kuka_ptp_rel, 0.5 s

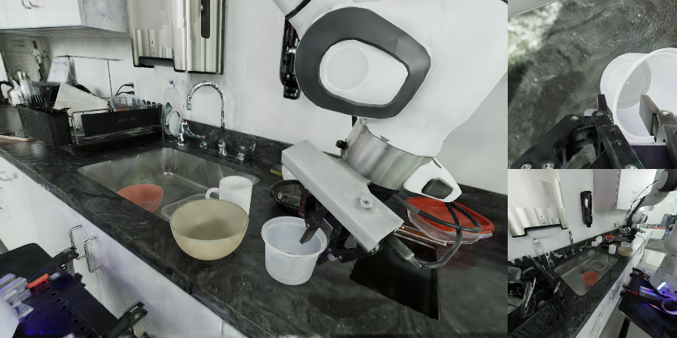R joints -32 15 -22 -120 25 120 -49, 358 -381 234, 10 31 -95, 35 88 32, 34. Camera 16 -461 490, 80 48 -36, 54 -84 8

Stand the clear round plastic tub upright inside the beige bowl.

PTP_REL {A1 0.18, A2 0.05, A3 -0.21, A4 0.01, A5 0.08, A6 0.00, A7 -0.08}
GRIP(33.7)
